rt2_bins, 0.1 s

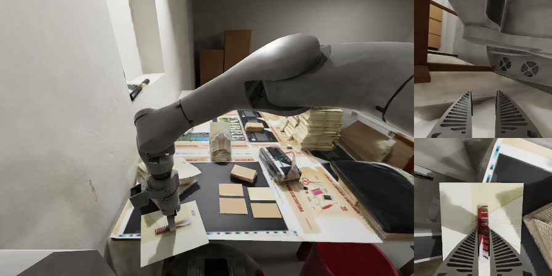R 112 154 19, 1 -1 -100, 95 32 0, 21. L -144 245 -164, 76 8 -65, -62 -20 -76, 53. Base. Camera -236 26 576, 86 1 -51, 0 -100 -1

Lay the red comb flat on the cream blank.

0 127 128 128 128 129 128 179 128 128 128 128 128 128 140 128 128 128
